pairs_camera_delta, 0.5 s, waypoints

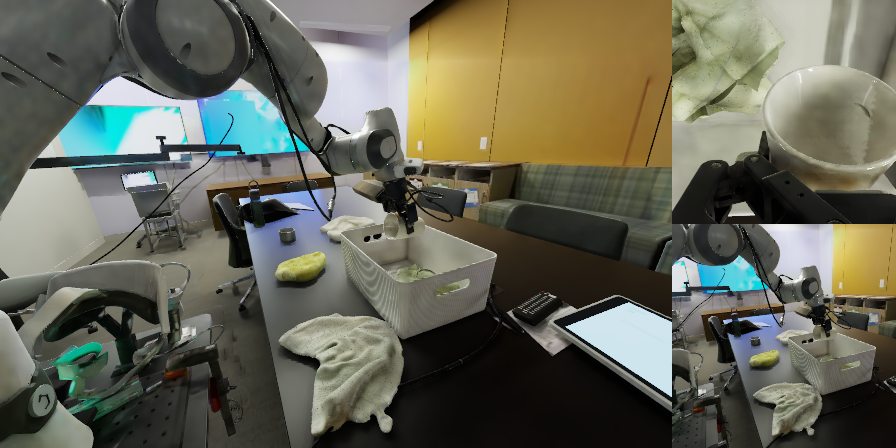R 205 11 756, 29 86 42, -36 -31 88, 77. Camera 445, -5 -95 -30

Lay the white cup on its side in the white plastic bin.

position x=+9 y=+124 z=+42 rotation rx=+0.9 ry=+2.0 rz=+0.3 grip=-40
